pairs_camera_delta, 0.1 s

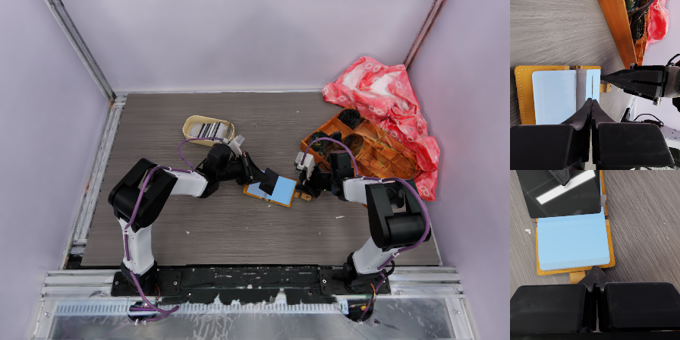R 146 54 1053, -75 -3 66, 41 -80 44, 0. L 32 22 1033, 83 -13 54, 49 -29 -82, 1. Camera 966, -2 -49 -87

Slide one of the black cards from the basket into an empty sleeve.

R: position x=+1 y=+6 z=+3 rotation rx=-1.2 ry=+0.9 rz=-0.4 | L: position x=+0 y=+1 z=+3 rotation rx=+0.0 ry=-0.2 rz=-0.1 grip=-1
